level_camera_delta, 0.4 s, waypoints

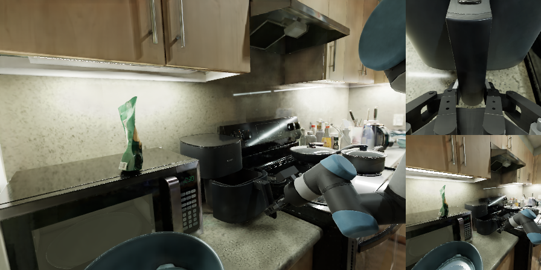R 230 379 664, -45 70 55, 78 0 63, 30. Camera 450, -1 14 99, 100 5 0

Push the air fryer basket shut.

R496503505500500500470
